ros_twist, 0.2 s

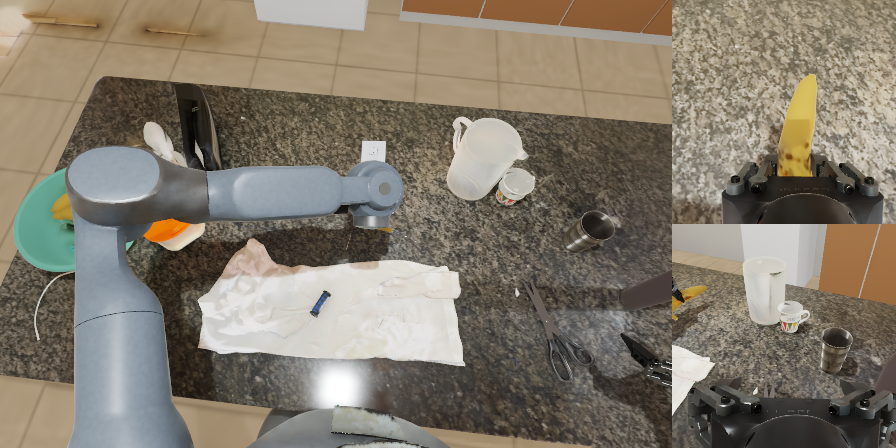R 293 -466 226, 75 28 -60, 35 -94 0, 103. L 560 -2 71, 43 -3 -90, 4 -100 5, 34. Camera 122 31 886, 41 4 -91, 11 -99 0

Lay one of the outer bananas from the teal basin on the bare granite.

right_twist: {linear: {x: 0.000, y: 0.000, z: 0.000}, angular: {x: 0.00, y: 0.00, z: 0.00}}
right_gripper: {position: 0.103}
left_twist: {linear: {x: 0.014, y: -0.034, z: -0.131}, angular: {x: -0.01, y: 0.00, z: -0.20}}
left_gripper: {position: 0.032}
